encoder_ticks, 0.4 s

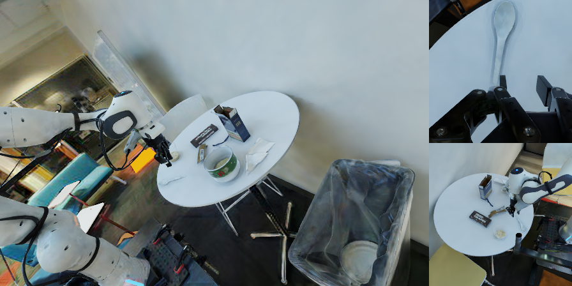R joints 0 -13 6 -143 12 126 40, 420 74 89, -10 14 -99, 68 73 3, 42. Camera 243 -761 509, 38 78 -50, 60 -62 -50
2046,1903,2118,425,2181,3479,2506,42

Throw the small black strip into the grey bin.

2041,1878,2138,425,2124,3488,2545,41
